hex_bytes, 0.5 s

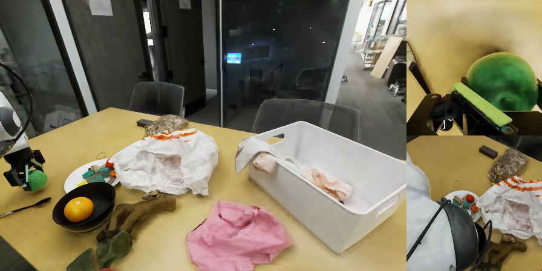R -653 473 576, 0 100 1, -7 -1 100, 75. Camera 510, -3 47 88, 100 5 0

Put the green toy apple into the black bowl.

5256934567F77FF8069CD
